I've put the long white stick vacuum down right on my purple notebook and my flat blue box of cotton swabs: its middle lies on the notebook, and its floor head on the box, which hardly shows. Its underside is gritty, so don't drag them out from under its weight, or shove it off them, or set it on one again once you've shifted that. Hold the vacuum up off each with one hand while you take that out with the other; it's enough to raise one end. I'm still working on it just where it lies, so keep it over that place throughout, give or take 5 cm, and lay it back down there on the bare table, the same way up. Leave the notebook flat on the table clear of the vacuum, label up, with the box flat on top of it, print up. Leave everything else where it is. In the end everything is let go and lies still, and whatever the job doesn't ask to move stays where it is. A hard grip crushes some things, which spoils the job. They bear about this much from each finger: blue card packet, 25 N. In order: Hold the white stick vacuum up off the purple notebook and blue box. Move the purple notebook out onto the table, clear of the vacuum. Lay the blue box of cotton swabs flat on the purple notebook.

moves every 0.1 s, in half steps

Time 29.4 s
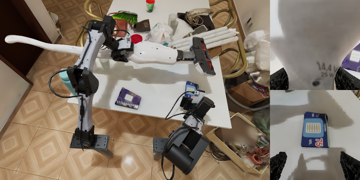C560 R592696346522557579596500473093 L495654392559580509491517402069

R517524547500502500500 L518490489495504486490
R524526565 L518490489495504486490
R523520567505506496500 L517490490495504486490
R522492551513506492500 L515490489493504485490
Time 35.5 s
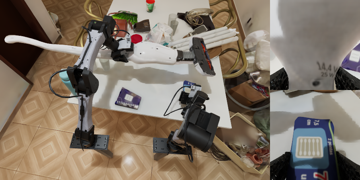C560 R589699357519553582598499478076 L495655391559581509491517402069

R409518478489460505500 L519490491495506486490
R406512483490456503500 L519490491495506486490
R412508485493458502500 L517490490496506485490
R409504483493456502500 L519490491496506485490
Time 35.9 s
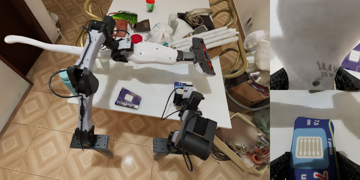C560 R578699357504555583600499496076 L495655391559581508491517402069

R405506480493454502500 L519490491496506485490
R411506479493458502500 L519490491496506485490
R409508478493456502500 L519490491496506485490
R403508476493454502500 L519490491496506485490
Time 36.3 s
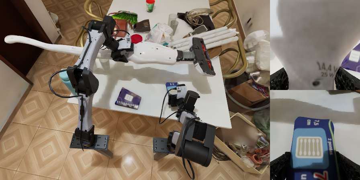C560 R566699356489555582599499514076 L495655391559581508491517402069

R415508477494458501500 L519490491496506485490
R411506477496458502500 L519490491496506485490
R409504475496456502500 L519488491496506485490
R416504476496460502500 L520486493498506486490
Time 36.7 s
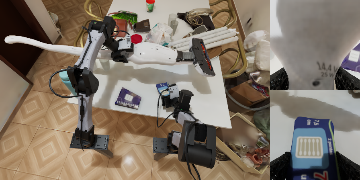C560 R553699355473556578594499533077 L495655391558581508491516402069

R415500477496458502500 L520484493499506484490
R411498479496456502500 L520484493498506486490
R420496481496460502500 L520484493498506486490
R417492484497458500500 L520484493499506484490
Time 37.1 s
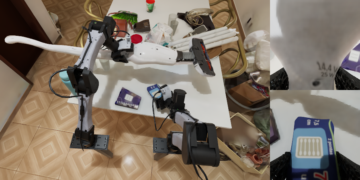C560 R541700353459557571587500550076 L495655391558581508491516402069

R415488490497456500500 L519484491499506484490
R423486493499460502500 L519484491498504486490
R420486491499458502500 L519484491496504485490
R415486487499456502500 L518484489496504485490
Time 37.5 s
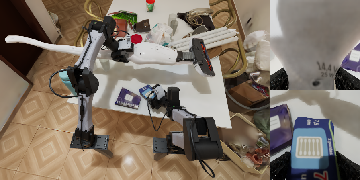C560 R529699352447558562576500565077 L495655391559581508491517402069

R423486491499460502500 L518484489496504485490
R420484491500458503500 L518484489496504485490
R415486487500456503500 L518482489496504485490
R422486488499460502500 L518480489496504485490
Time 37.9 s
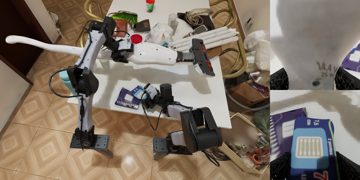C560 R517699351436558550562500578076 L495656391558581508491516402069

R422484488500458503500 L518480489496504485490
R427484488500460503500 L518480489496504485490
R429488485499460502500 L518480489496504485490
R447490484499470502500 L518480489496504485490
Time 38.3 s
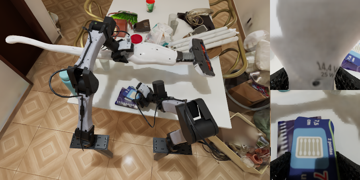C560 R506698351429557540549499587076 L495656391558581508491516402069

R459496485497476500500 L518480489496504485490
R465504484496478502500 L518480489496504485490
R465506487496480502500 L518480489496504485490
R470502490498482503500 L518480489496504485490
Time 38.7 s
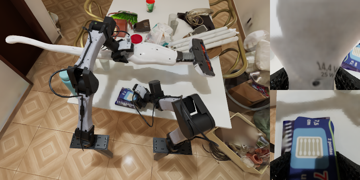C560 R502701349427559534543501590076 L495656391558581508491516402069

R475496494502486504500 L518480489496504485490
R476492499504488505500 L518480489496504485490
R477494501505490506500 L518480489496504485490
R479496502505490506500 L518480489496506485490
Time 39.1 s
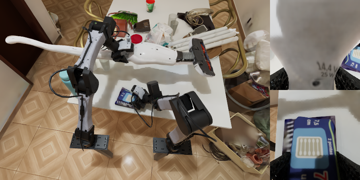C560 R500703349426559532540502591077 L495656391558581508491516402069

R482498501505492506500 L518480489498506486490
R486498499504494505500 L520480490498506486490
R488498496500494503500 L518484489496506485490
R492498494 L518484489496506485490
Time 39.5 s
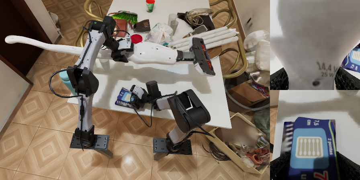C560 R498702350425557532539500592077 L495655392559581509491517402069

R495500494 L518488489495506486490
R496500495 L518488489495506486490
R496500495 L520488490496506485490
R496500495 L519490491496506485490
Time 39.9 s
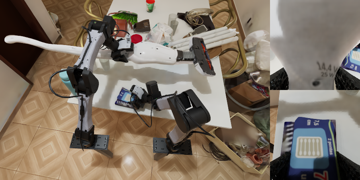C560 R498702350425557532539500592077 L495655391559581508491517402069

R496500495 L519492491495506486490
R496500495 L519492491496506485490
R496500495 L519492491496506485490
R498500496 L519492491496506485490
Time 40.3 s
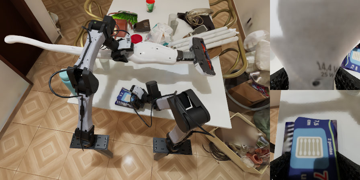C560 R498702349424557531538501592077 L495655391559581508491517402069

L519492491495506486490
L519492491496506485490
L519490491496506485490
L519492491495506486490
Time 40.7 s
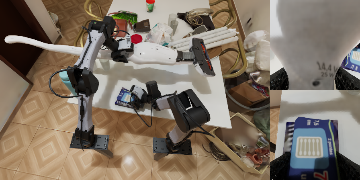C560 R498703349424557530538501593077 L495655391558581508491516402069

L520488493496504485490
L520486493496504485490
L520486493496504485490
R500498500502500501517 L520486493496504485490
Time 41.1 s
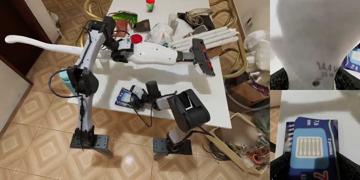C560 R498703349424557530538501593080 L495655391558581508491516402069

R500498500502500501517 L520486493496504485490
R500498500502500501511 L520486493496504485490
L519486491496504485490
L519486491496504485490
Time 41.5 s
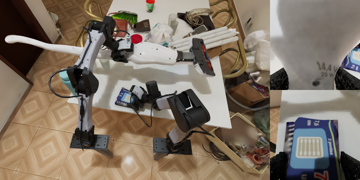C560 R498703349424557530538501593093 L495655391559581508491517402069

L519486491496504485490
L520486490496504485490
L518484489496504485490
L518484489495504486490
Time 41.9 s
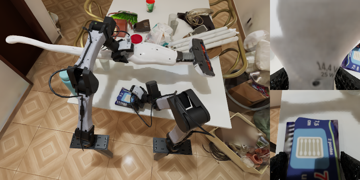C560 R498702349424557530538501593093 L495656392558581508491516402069

L518480489496504485490
L518478489496504485490
L518478489496504485490
L518478489496504485490
L518478489496504485490
L518478489496506485490
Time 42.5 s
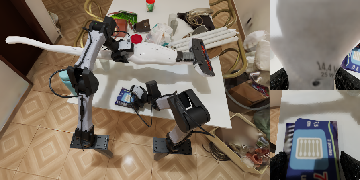C560 R498702349424557531538501593093 L495656392558581508491516402069

L518478489498506486490
L518480489496506485490
L518490489495506486490
L518494486493506485490
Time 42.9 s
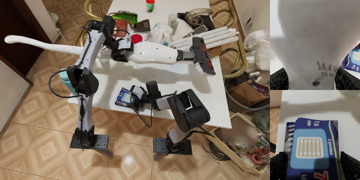C560 R498702349424557530538501593093 L495655392559580509491517402069

L518492489495506486490
L518492489495506486490
L518492489495506486490
L518492489495506486490
L518492489495506486490
L518492489495506486490
L518492489495506486490
L518492489495506486490
R510482497 L517490490495506486490
R520464493 L517488490496506485490
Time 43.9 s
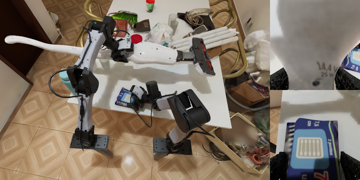C560 R498701349423556531537500593093 L495655391559581508491517402069

R527452487498500499500 L524516488492508487490
R531452481495502496500 L529546484488508486490
R531468478490502493500 L531556485488510486490
R531466471488506489500 L533562492489510485490
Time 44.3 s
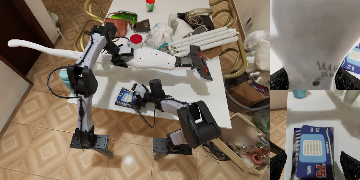C560 R500692346423555532537499593093 L494665388557582501491508401069

R530458465487508488500 L538558498495510484490
R530452470489510487500 L543550499496510482490
R531446471489514487500 L545554493493512482490
R535450469486516485500 L547558490490512483490
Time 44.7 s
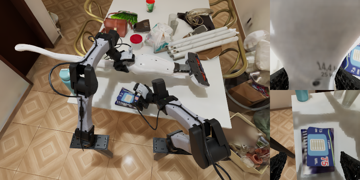C560 R504683341424556533539498592093 L495676388556583498489504401069

R534456470486518485500 L545560489490512483490
R535450466485518484500 L541572488487510483490
R537446460483520483500 L538584488485510484490
R533454465485518484500 L534574490485508484490
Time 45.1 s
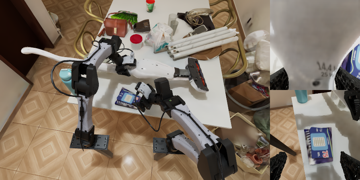C560 R507673336428559537544497590093 L497684387556583496488503401069

R528476476485516487500 L533584492485508484490
R521502485484512488500 L532596494483508485490
R518512493485510489500 L531594491481508486490
R511504498490508493500 L529594487481506489490
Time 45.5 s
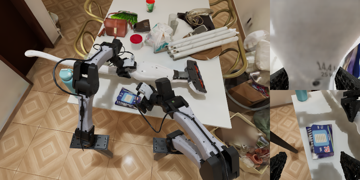C560 R509672333431563536546499589093 L498691388556583496487504401069

R509498501495508494500 L526590484481506491490
R508496503495508494500 L526574482483506490490
R506494505496506495500 L525572483483506493490
R505494504 L523572485485506494490
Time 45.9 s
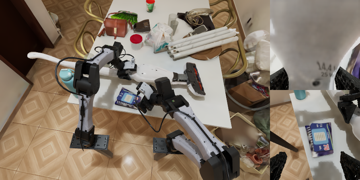C560 R510671334433565537548500588093 L498695388556583496487504401069

L522576484484506495490
L519572481481506496490
L517574480481504496490
L515574479480504497490
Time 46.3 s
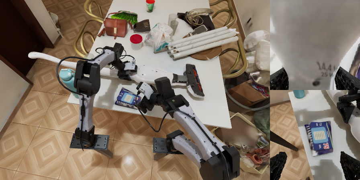C560 R510672333434566537549500587093 L498698388554584497487505401069

L515574479481504496490
L517574480481504496490
L518572479481504496490
L518568479481504496490
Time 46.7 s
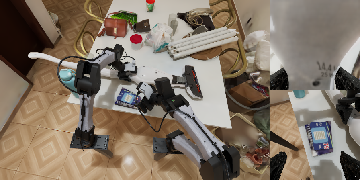C560 R510672333434566537549500587093 L498701388553585497487505401069

L519562477479504495490
L519558477479504495490
L519556477480504493490
L519556477480504493490
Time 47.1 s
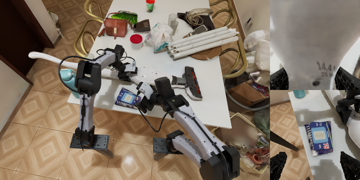C560 R510672333434566537549500587093 L498703388553585497486505401069

L517550477480504493490
L515540479483504493490
L510526483486504495490
L507510488492504497490
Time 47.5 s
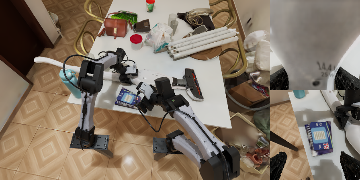C560 R510672333434566537549500587093 L500708387555583492486499401069

L502502487494502498490
L502502487494502498490
L504502488494502498490
L504502488494502498490
L503502490
L504502491
L504500491
L504500491
L504500491
L504500491
L504500491
L504500491
L503500492
L503500492
L503500492
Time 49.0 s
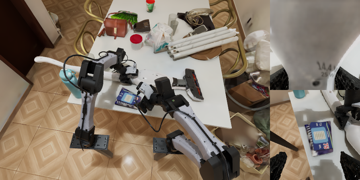C560 R510672334434566537549500587093 L500708387555583491486499401069

L503500492
L502500494
L502500494
L502500494
L502500494
L502500494
L502500494
L502500494
L502500494
L502500494497500498527
L502500494497500498527
L501500496498500499523
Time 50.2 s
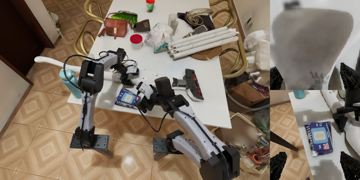C560 R510671334434566537549500587093 L504705384562578487483496401093

L479518512505496514500
L472524514507496518500
L472524514507496518500
L464496516507496518500
L454468519507496518500
L448442517507496518500
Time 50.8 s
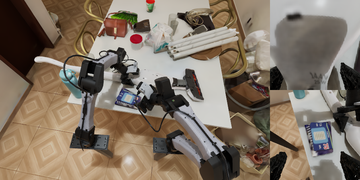C560 R510671334434566537549500587093 L504703384562577486482496402094

L441420516505496516500
L427398516505496516500
L421378514507496515500
L414364509507498515500
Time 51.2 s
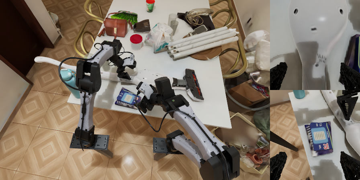C560 R510671334434566537549500587093 L498688389562578488483498401094

L413360501504498515500
L430404491500498517500
L448464479493498517500
L462520474484500518500
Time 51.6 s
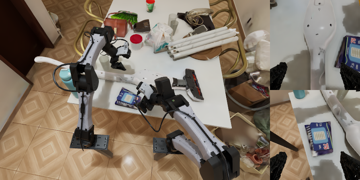C560 R510671334434566537549500587093 L492669390562578492484503401094

L467530484487498518500
L470528493493498517500
L472528502495498516500
L473528503497498515500
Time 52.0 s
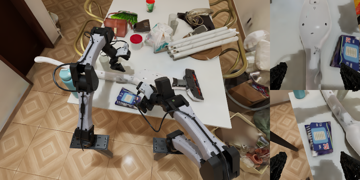C560 R510671334434566537549500587093 L491670388561579489483499401094

L476526505498498513500
L482522507500498510500
L489518505500498507500
L496512502
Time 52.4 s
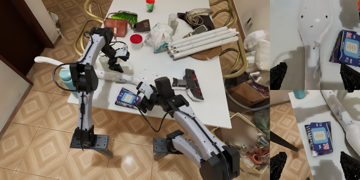C560 R510671334434566537549500587093 L488672388557582489484498401094

L500506503
L502500504
L504500505
L504498505
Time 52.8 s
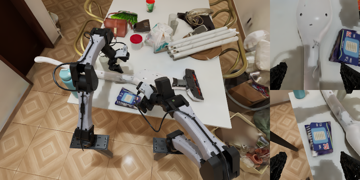C560 R510671334434566537549500587093 L488673388556582489484497401094

L504498505
L504496505
L503496502
L502496501
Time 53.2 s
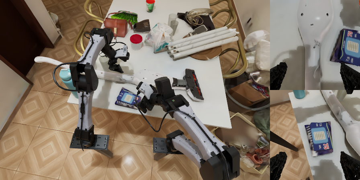C560 R510671334434566537549500587093 L488673388556582489484498401094

L502496501
L503496500
L503496500
L503496500
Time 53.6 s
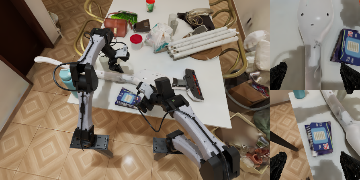C560 R510671334434566537549500587093 L488673388556582489484498401094

L501496498
L501496498
hold
hold
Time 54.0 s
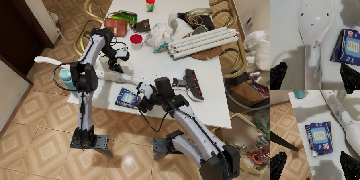C560 R510671334434566537549500587093 L488673388556582489484498401094

hold
hold
hold
hold
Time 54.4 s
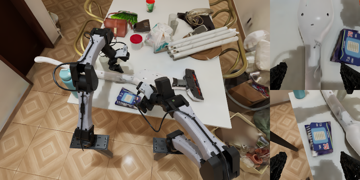C560 R510671334434566537549500587093 L488673388556582489484498401094

done
